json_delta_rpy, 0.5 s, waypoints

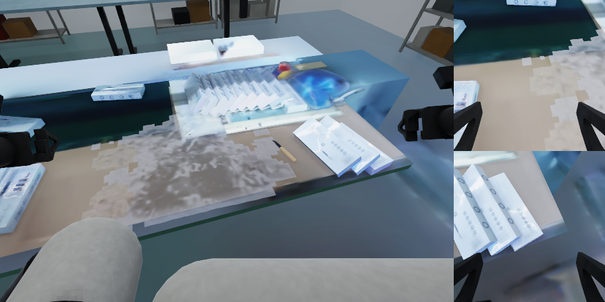R 471 -397 234, 69 -19 -70, -9 -98 18, 89. L 429 503 223, 82 12 -56, 14 -99 0, 89. Base. Camera 63 61 575, 69 1 -72, 0 -100 -1

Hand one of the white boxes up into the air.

{"right": {"position": {"x": 0.1, "y": -0.9, "z": 0.3}, "rotation": {"roll": -0.2, "pitch": -0.3, "yaw": 0.0}}, "left": {"position": {"x": 0.1, "y": 0.6, "z": -0.9}, "rotation": {"roll": 0.3, "pitch": -0.7, "yaw": 0.1}}, "base": {"forward": 20.8, "left": 12.9, "turn_left": -1.1}}
